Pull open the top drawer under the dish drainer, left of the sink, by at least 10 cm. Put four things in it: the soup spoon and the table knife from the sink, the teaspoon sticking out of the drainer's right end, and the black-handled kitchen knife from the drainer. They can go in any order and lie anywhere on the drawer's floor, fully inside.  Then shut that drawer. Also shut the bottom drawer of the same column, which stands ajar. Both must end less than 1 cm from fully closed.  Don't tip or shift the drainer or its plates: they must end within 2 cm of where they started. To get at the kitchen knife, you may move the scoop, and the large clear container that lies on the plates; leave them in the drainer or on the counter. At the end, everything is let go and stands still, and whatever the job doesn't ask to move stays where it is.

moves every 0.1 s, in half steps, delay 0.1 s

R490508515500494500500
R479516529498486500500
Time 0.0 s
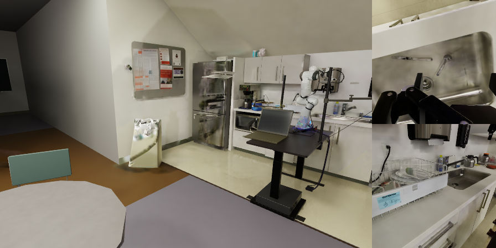C513 R988563976507600506448498586088e880502909

R451538567498468502494
R428554598496452501494
R412570624496442501490
R404576635496436501495
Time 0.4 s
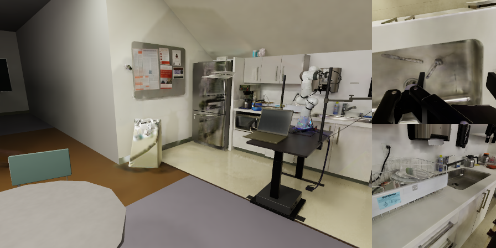C513 R980568985505600504436500577082e881501910

R402580634497434504491
R404580635497432504495
R403580628497432504491
R399580626497432504495
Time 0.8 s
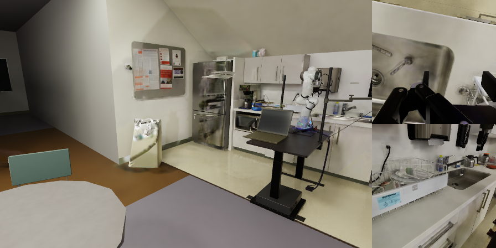C513 R965579999503600502415501552071e884501914

R392582619497430506492
R387586612497430506495
R380588603500434498492
R376590594504438490500
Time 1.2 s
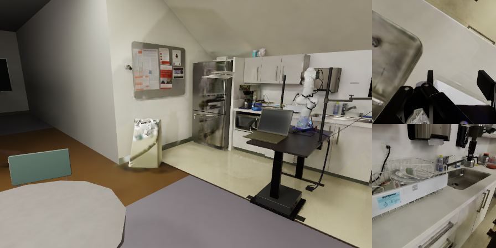C513 R948592999501600499402501520061e888500921

R370592581509442483494
R366592566510444477500
R367594550510446473494
R364594539512448474500
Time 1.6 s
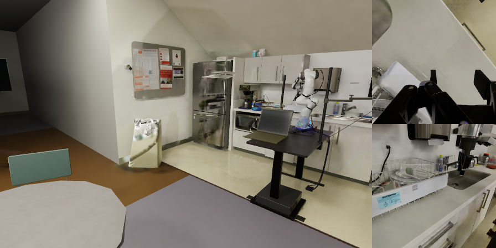C513 R927607999508600504401508490054e889500927

R363594533512450474493
R361594531512452474500
R360596530512454474493
R357598532514454474500
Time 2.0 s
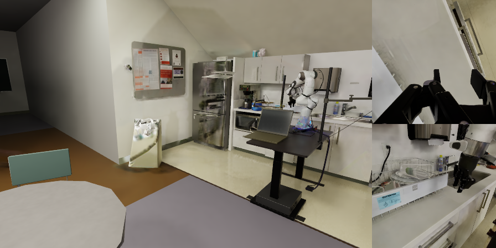C513 R905621999520597513409523465046e887501931

R363606533514452476493
R369614534514450476500
R398612530516462474500
R433586530515478482500
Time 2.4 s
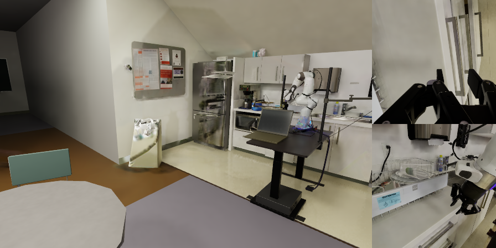C513 R885636999531592526427540445039e888503943

R446584534522486479500
R470588536529492470500
R478600535537494461500
R489614533541494458500
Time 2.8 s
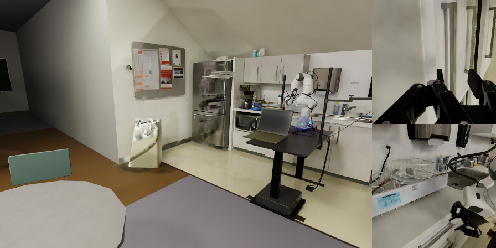C513 R878650999540583538439555443039e890509957

R495620532543494458500
R504610537538494465500
R512598540531496470500
R521578548521498481500
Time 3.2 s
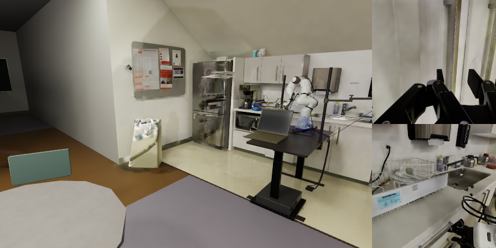C513 R878666999554564554456577453039e886520975

R526562553514500490500
R531548558509500495500
R535538560509500497500
R532530556506500499500
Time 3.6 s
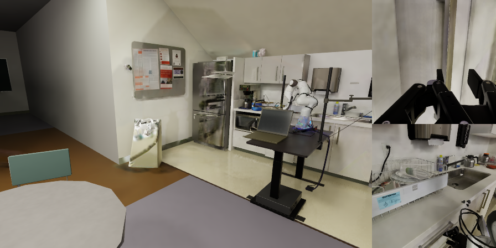C513 R882677999558558557461581457039e885531985

R529528549506500501500
R520522538
R515518531
R507512521
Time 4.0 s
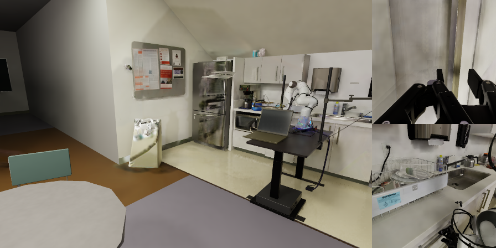C513 R887680999559557558462582458039e886535988

R503508517
R500504514
R500502512
R500500512
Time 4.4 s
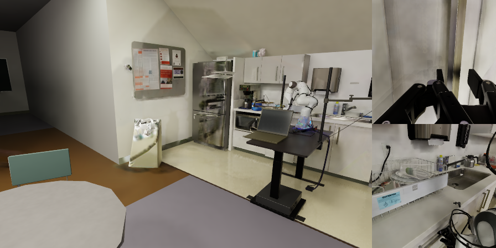C513 R887681999559557558462582458039e887536989

R500500510
R503502509
R503502507
R502502502
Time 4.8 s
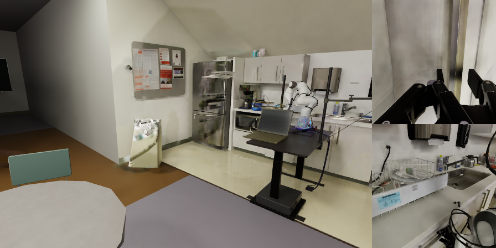C513 R887681999558556559461583459039e887536989

hold
hold
R498500500500500500462
R498500500500500498462
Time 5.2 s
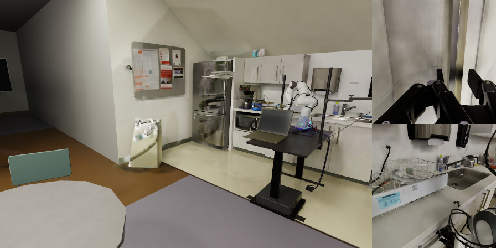C513 R887681999558557559461582459037e887537989

R498500500500500498465
R500500500500500498475
R498500500500500500483
R498500500500500500483
